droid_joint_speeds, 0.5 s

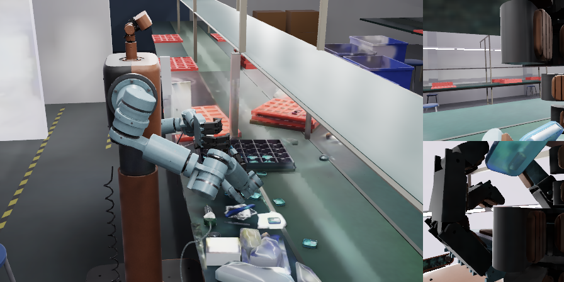R joints 156 -75 -33 56 -151 -55 -147, 346 -44 179, 2 21 98, 46 -87 18, 49, tips -72 -70 110, -82 -127 117, -61 -144 115, -14 -82 62, 5 -92 54. L joints -83 -104 -70 104 -68 -68 -10, 346 -40 215, 100 5 -7, 7 -94 34, 33, tips -67 78 103, -77 127 113, -49 126 108, -12 83 61, 8 92 54. Camera 40 -1768 853, 13 93 -34, 99 -14 0

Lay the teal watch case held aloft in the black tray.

[0.02, 0.08, -0.01, 0.03, -0.02, -0.05, 0.01, 0.64, 0.000, 0.000, 0.000, 0.000, 0.000, 0.000, 0.000, 0.000, 0.000, 0.000, 0.000, 0.000, 0.000, 0.000, 0.000, -0.04, -0.01, -0.01, 0.14, 0.06, -0.07, -0.18, 0.79, 0.000, 0.000, 0.000, 0.000, 0.000, 0.000, 0.000, 0.000, 0.000, 0.000, 0.000, 0.000, 0.000, 0.000, 0.000]
